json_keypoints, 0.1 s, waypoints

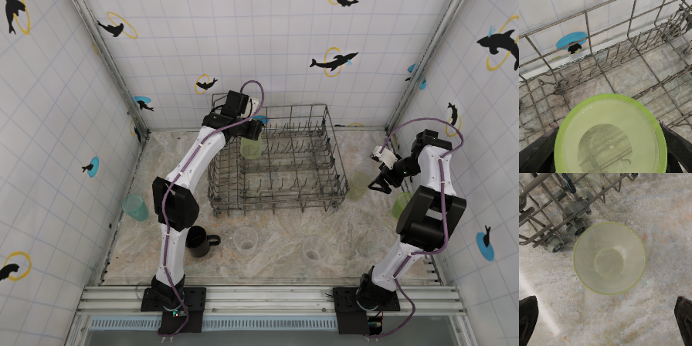R 368 -380 167, 28 40 -87, 81 -59 -1, 95. L 526 58 260, 65 -31 -69, -42 -91 1, 64. Camera -171 15 971, 57 2 -82, 0 -100 -2
{"right": {"points": [333.6, -428.4, 271.9, 320.9, -346.2, 167.9, 414.3, -413.8, 167.0]}, "left": {"points": [448.0, 94.9, 343.6, 508.2, 19.6, 260.7, 543.7, 95.4, 259.9]}}

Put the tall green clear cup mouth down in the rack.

{"right": {"points": [334.1, -430.1, 265.4, 321.6, -346.8, 162.2, 414.8, -415.2, 160.5]}, "left": {"points": [445.9, 95.9, 345.7, 509.1, 21.4, 265.6, 542.6, 92.8, 264.4]}}
